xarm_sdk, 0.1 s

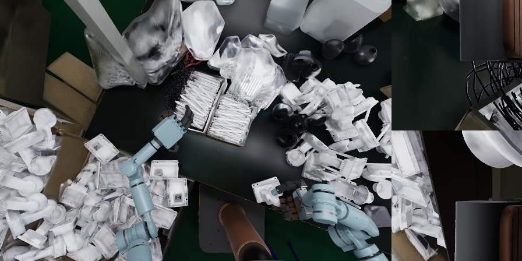R 271 -77 145, -1 97 -23, 77 15 62, 77, tips -71 -62 115, -97 -158 118, -68 -159 116, -14 -81 62, 5 -92 53. L 598 371 116, 38 41 -83, 85 -51 14, 127, tips -80 53 119, -110 196 100, -84 207 96, -12 82 61, 8 92 53. Camera 499 264 1082, 7 0 -100, 1 -100 0
right.set_servo_cartesian([270.9, -77.0, 145.1, 110.1, -48.8, 165.2])
right.set_gripper_position(453)
right.move_thumb(-70.6, -62.1, 115.1)
right.move_index(-97.5, -158.3, 117.7)
right.move_middle(-67.9, -158.8, 115.9)
right.move_ring(-13.9, -81.1, 61.6)
right.move_little(5.5, -91.9, 52.8)
left.set_servo_cartesian([598.4, 371.3, 116.5, 170.6, -33.2, 64.0])
left.set_gripper_position(736)
left.move_thumb(-79.7, 53.0, 119.1)
left.move_index(-109.6, 195.6, 100.2)
left.move_middle(-84.2, 206.9, 96.4)
left.move_ring(-12.0, 82.0, 60.7)
left.move_little(8.3, 91.9, 53.5)

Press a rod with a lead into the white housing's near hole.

right.set_servo_cartesian([270.9, -78.1, 142.9, 110.4, -48.8, 165.3])
right.set_gripper_position(442)
right.move_thumb(-71.0, -62.4, 115.0)
right.move_middle(-68.3, -159.6, 115.9)
right.move_little(5.5, -91.9, 52.7)
left.set_servo_cartesian([600.3, 369.4, 116.3, 171.3, -33.8, 63.7])
left.set_gripper_position(750)
left.move_thumb(-79.6, 53.1, 119.0)
left.move_index(-108.8, 194.2, 101.1)
left.move_middle(-84.2, 206.9, 96.5)
left.move_ring(-12.0, 82.2, 61.0)
left.move_little(8.3, 92.0, 53.8)
